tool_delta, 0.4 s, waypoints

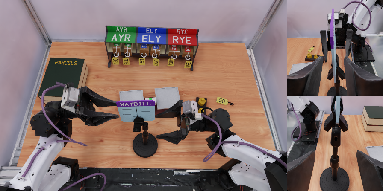R 55 745 311, -100 -10 0, 0 -2 100, 73. L -91 615 311, 98 -21 0, 1 5 -100, 35. Camera 965, 0 86 50, 100 0 0

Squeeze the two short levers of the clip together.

R496499499500499503501 L489501496500498496501
